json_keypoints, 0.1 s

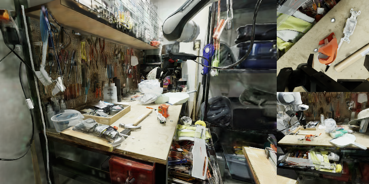R 517 -226 176, 2 1 -100, 61 79 2, 88. Camera 321 485 291, 47 -86 -19, -88 -47 -2
{"arm": {"points": [514.1, -227.7, 295.8, 483.7, -268.7, 174.7, 549.4, -183.7, 177.1]}}

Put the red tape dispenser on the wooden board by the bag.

{"arm": {"points": [545.8, -269.0, 257.5, 509.3, -308.5, 137.5, 583.3, -230.5, 137.5]}}
